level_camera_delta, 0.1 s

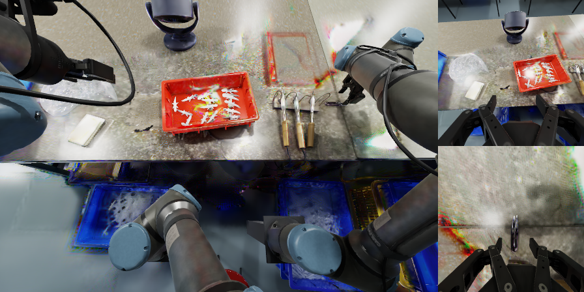R 597 696 528, 0 100 -1, -1 -1 -100, 65. L -297 325 303, 1 86 50, 100 1 -4, 88. Camera 753, 0 93 37, 100 0 0

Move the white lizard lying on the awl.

R500482500500500500499
